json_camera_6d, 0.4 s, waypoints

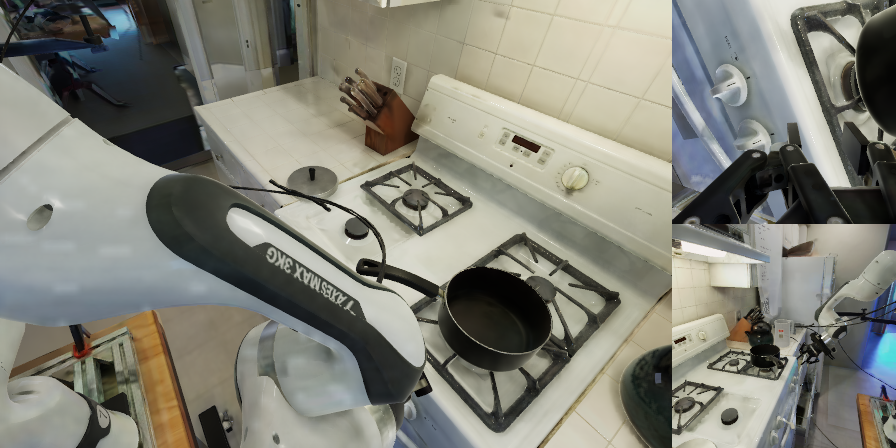R 106 254 539, 45 14 88, 80 -51 -33, 36. Camera 634, 0 -72 -70
{"arm": {"position": [0.106, 0.254, 0.539], "rotation": [-0.403, -0.849, 0.341, 0.795, -0.509, -0.329], "gripper": 0.036}}

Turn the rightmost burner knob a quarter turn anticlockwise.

{"arm": {"position": [0.082, 0.313, 0.572], "rotation": [0.093, -0.993, -0.077, 0.795, 0.121, -0.595], "gripper": 0.036}}
